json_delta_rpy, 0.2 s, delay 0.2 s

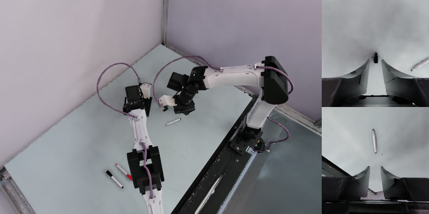R 298 -186 92, 12 21 -97, 86 -51 0, 35. L 475 -80 31, 28 -55 -79, -89 -46 0, 37. Camera 110 202 834, 33 -38 -86, -76 -65 0

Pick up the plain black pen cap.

{}
